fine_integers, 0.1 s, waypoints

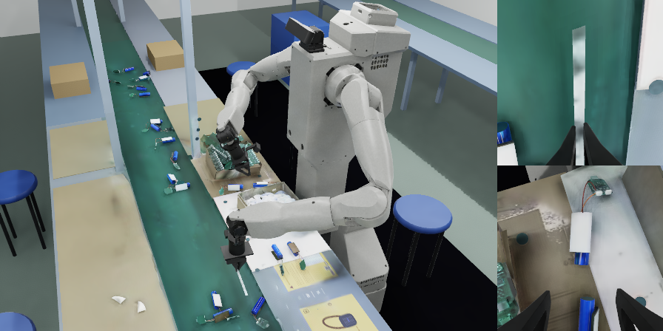R 302 -131 99, -43 14 -89, 29 96 1, 54. L 526 374 58, 0 -1 -100, -100 6 0, 6. Camera 895 1496 1310, -28 -77 -56, -94 34 0
30188,-13077,9864,-3927,-26471,-1047,5422,52607,37398,5794,21525,-22807,157,625

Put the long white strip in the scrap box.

30233,-13034,9934,-4089,-26369,-1093,5518,52348,37611,5905,21720,-22720,67,0
